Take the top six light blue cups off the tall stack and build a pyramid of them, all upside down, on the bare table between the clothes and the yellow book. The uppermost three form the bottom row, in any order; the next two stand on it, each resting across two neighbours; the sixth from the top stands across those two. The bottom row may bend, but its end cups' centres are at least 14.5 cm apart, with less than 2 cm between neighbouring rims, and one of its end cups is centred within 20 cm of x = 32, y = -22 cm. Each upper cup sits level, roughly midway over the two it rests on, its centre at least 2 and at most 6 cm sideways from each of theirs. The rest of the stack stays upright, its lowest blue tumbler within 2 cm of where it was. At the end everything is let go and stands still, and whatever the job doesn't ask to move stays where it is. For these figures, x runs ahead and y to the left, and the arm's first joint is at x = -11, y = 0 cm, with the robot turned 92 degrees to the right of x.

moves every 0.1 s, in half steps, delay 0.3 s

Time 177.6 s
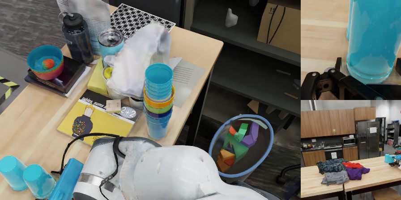C555 R422726330414543529532501595088e528607269

R584428479542498482500
R582424488548498481500
R583422495552500480500
R583422502552502480500
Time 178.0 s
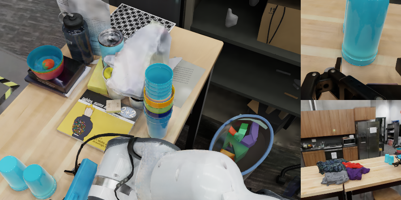C555 R434720328416545532531491595088e532598262

R585422508554502479500
R587424511554502479500
R585424515555502480500
R584424518555504480500
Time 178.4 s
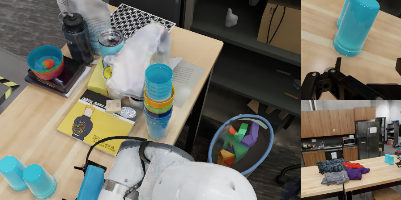C555 R446711329421545542526463589088e530588250

R583424519556504479500
R584424521555504478500
R582424522555504478500
R581424523556504479500
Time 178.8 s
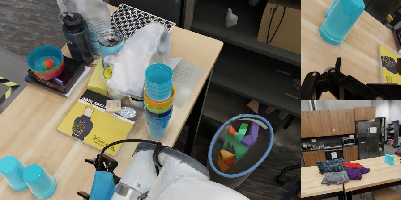C555 R457703332426542552520440577088e527581240

R581424523556504479500
R580424526556504479500
R580424526556504479500
R579424527556504479500
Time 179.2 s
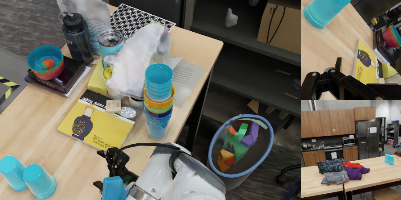C555 R467695336430537561511421560088e525577232

R577426528555504478500
R578426530555504478500
R577424531556504479500
R577424531556504479500
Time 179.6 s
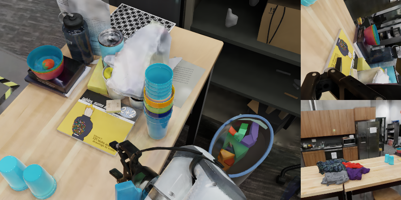C555 R476688340433530568502409542088e525576228

R575426532556504479500
R574428531555502478500
R572428532557502476500
R571428533556500475500
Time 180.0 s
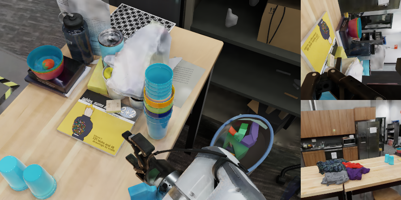C555 R486680345436519574492402518088e525575226

R568428537556500475500
R566428541554500476500
R565430547555500478500
R565434549555498478500
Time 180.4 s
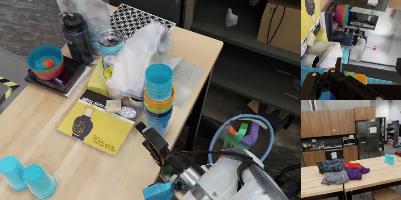C555 R496672350438508578480402494088e528575226

R563438551557498476500
R562442552557498476500
R555446552557500476500
R548450549556500479500
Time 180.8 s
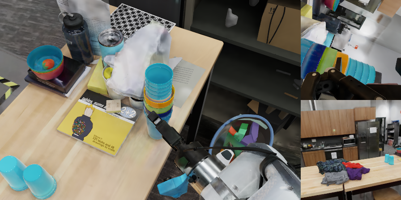C555 R505663356437497578468410471088e532576228

R540456545556498479500
R535460542558498478500
R531464537558498478500
R527466535558500478500
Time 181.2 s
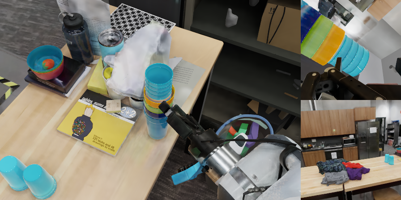C555 R511658362436486576459423451088e538579233

R524470530558500478500
R520472528558500478500
R519474526558500478500
R516474526556500479500
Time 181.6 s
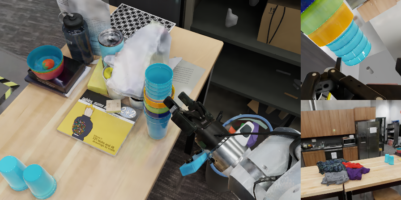C555 R514655366433476570451443434088e545583240

R514476519546500485500
R510476517546498485500
R507476517549498482500
R505476514541498485500
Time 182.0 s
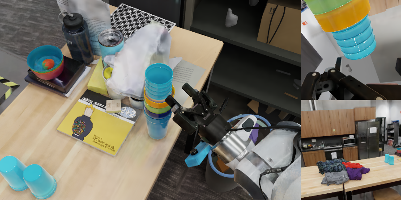C555 R516654370430469564446464424088e550588245

R505478514544498486500
R503478510549498482500
R505480506541498488500e507526530
R506480505530500493500e501518522
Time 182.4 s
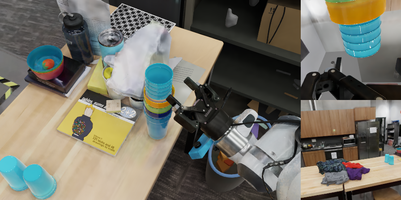C555 R516654372426464557445484418088e554593250

R504480502520500498500
R502478499516500498500
R503476498514498499500
R506474498512498499500
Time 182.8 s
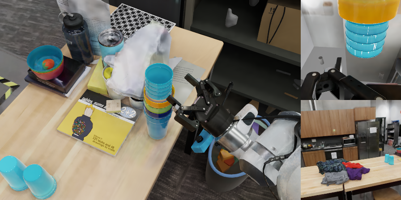C555 R516654373424462553444495417088e554595252

R506480498510500500500
R503488498507500500500
R500496497
hold
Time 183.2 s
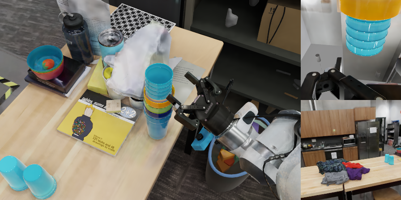C555 R517651373424460551444499417088e554596253

hold
hold
hold
hold
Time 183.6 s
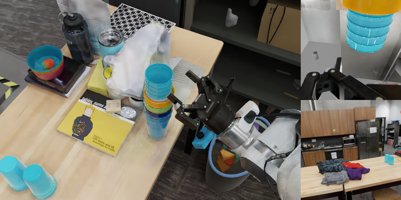C555 R516651372424459551444500417088e554596253

hold
R479498515
R458496528
R439496542
R430498553
R442498554496504501500
R461500548496506501500
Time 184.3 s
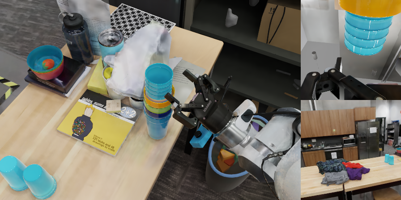C555 R512651373423459549446501416088e553596254

R484500536497508502500
R500500527497508502500
R506500523495508503500
R507500520495508503500
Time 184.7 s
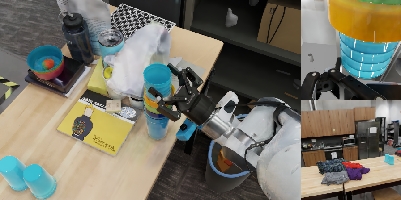C555 R503650378422459547448502415088e551598257

R506500518494508502500
R504498516496508501500
R502498513497506502500
R500496507
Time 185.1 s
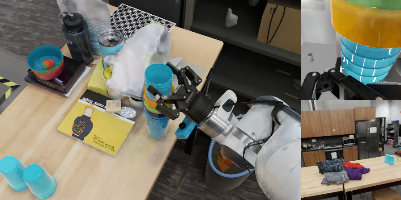C555 R504651379422459548447501415088e551598258

R502498503498502501465
R504498499498502501465
R506500498500502500467
R505500497500500500478
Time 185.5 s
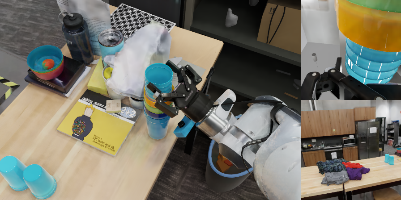C555 R504651381424459550445500416080e551598258

R502500496500500500478
R499500496500500500478
R498478494
R498456494
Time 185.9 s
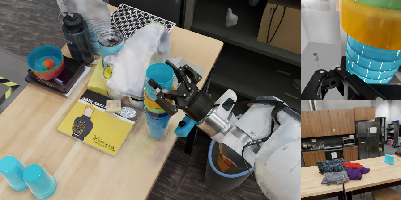C555 R505650381424459551444500417074e551598257

R498418494
R498386494
R499368491
R497364490495500496490
R496392488495500496490
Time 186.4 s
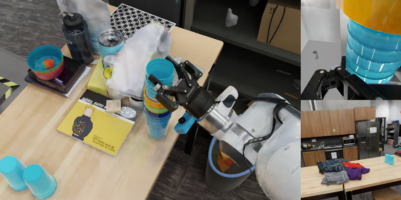C555 R505642382425457550444500417074e550595255

R498420487495500496490
R498458487
R500482490
R501496492
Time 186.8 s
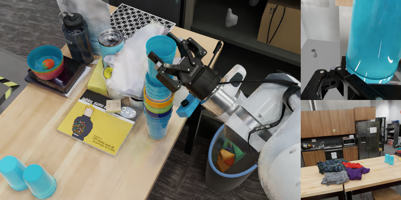C555 R504623382424459550445501417074e546589248

R503500493
R501498494
R501496494
R501494494
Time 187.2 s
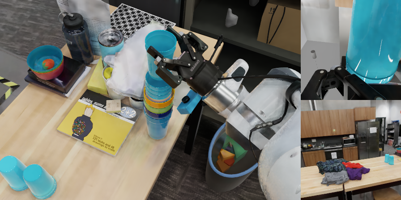C555 R504622381424459550445501417074e544587246

R499494496
R499496496
hold
hold
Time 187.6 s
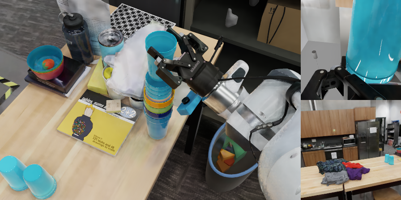C555 R504622381424459551445500417074e544586246

hold
hold
hold
hold
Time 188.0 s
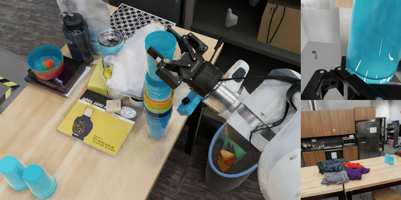C555 R504622380424459551445500417074e544586245

hold
R489498491486500508490
R475498479471500514490
R454502459458500520490
R436504442454500521490
R430512430451500521490
R428520424451500521490
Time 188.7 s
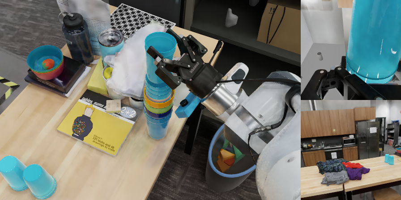C555 R502622379428460556445484418074e540583241

R432530423448500520490
R436536425449500522490
R439542428449500522490
R441544432452500522490
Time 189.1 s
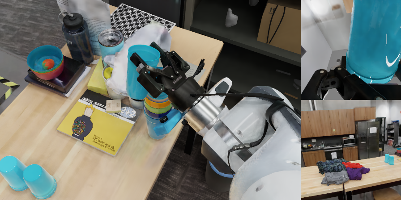C555 R491626370432468566449457426074e531577231

R443546435452498522490
R443548438452498522490
R445550441452498522490
R445552444452500522490
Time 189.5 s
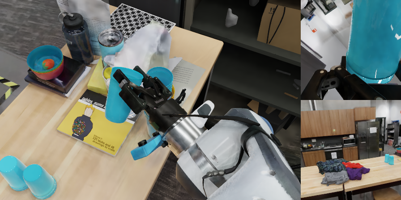C555 R484632362435476572454436438074e524574222

R447554447453500524490
R445554448451500525490
R448556451451498525490
R447558454451498525490
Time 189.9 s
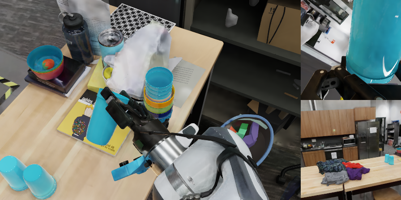C555 R476643353438489577464416460074e518573213

R449560456453498524490
R448562459453500524490
R449564460454500525490
R448564461453500527490
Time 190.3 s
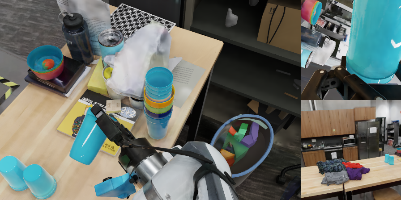C555 R469654346438502579476404483074e515573210

R449566463453498527490
R447568467451498525490
R447572471451498525490
R447576474450498526490
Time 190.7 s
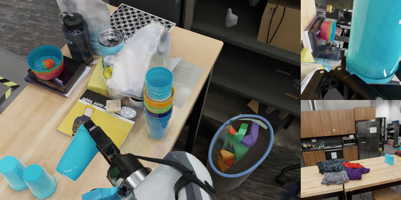C555 R464663340438512577486401505074e514573209

R445580475450498526490
R445584478450498526490
R442584480450498526490
R440584484450496526490
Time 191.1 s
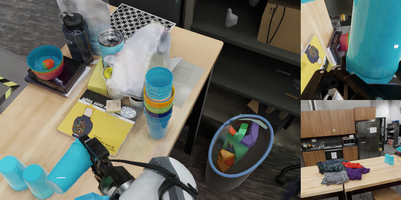C555 R459673334436523574499404529074e514573211

R439586487450494526490
R440588489450494526490
R441590493448494527490
R441590493448494527490
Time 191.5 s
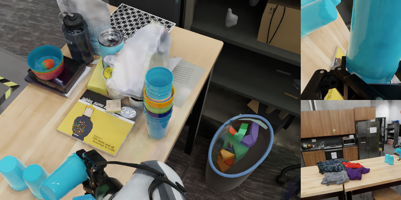C555 R453687328433533567513417554074e516574220

R440592496448494527490
R440594496448494527490
R443592499448496527490
R444588501448496527490
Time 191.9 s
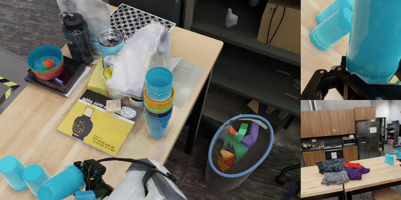C555 R449697325429539559521433571074e519577230

R447580506448496527490
R453572509449496529490
R459562515449496529490e530566594
R464556516449498529490e530566587
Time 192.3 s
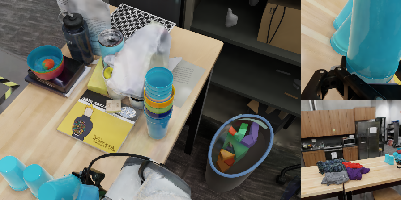C555 R444710323424544548528456585074e523583243

R467550516451498528490
R471544514451498528490
R473540514465498520490
R476534515479498512490
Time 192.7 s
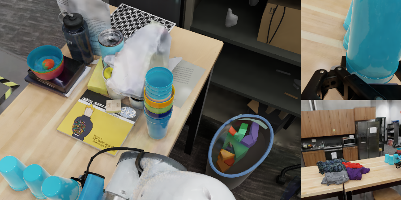C555 R440718322417544535532487594074e527590254

R478530514491498509490
R478528511495496506490
R481522511498496504490
R484522512500494503490
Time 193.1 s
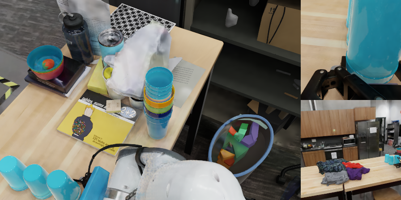C555 R439722323415543531534499594074e529594259

R485524510500494503490
R484522509501494502490
R484524509
R483524507501494502490
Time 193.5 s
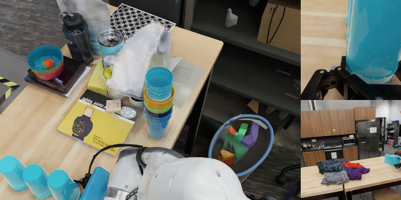C555 R438724323415543531534501594074e529597261

R483520507501494502490
R485518506503494500490
R485514506503494500490
R485512506503492500490
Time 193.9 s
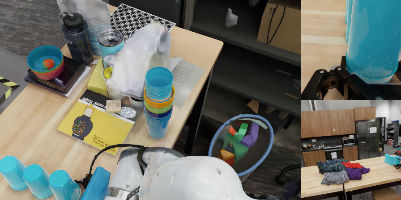C555 R438725324415543531535502594074e530598262

R485512506506492501490
R485512506504494502490
R485512506
R488508504
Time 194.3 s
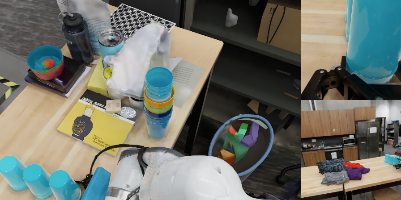C555 R438726324415542530534502594074e530599263

R494504502
hold
hold
hold
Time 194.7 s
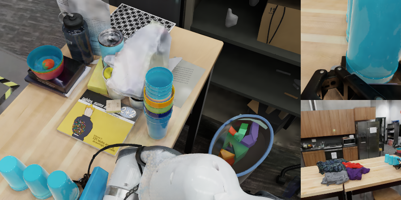C555 R436727325414541529532501595074e530600264

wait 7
R502500496500500500514
R502500496500500500514
R502500496500500500514
R502500499500500500507
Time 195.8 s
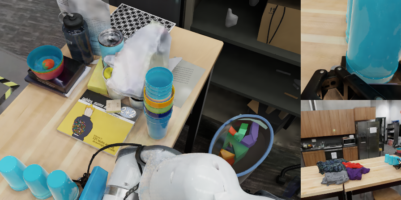C555 R436727325414541529532501595077e530601265

R507488503
R510478500
R531464492
R552450487
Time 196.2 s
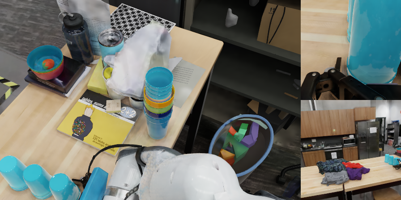C555 R436727324414541529532501595088e530600264

R571440479
R577432474
R580428474514500492500
R578428478531498485500
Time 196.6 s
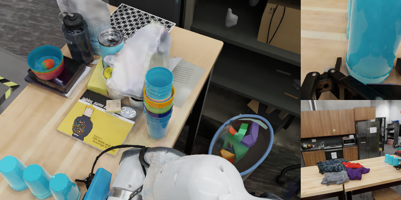C555 R443725323414542529532500595088e532597260

R577424487544498479500
R574420496551498475500
R575418508553500474500
R574418514555500473500
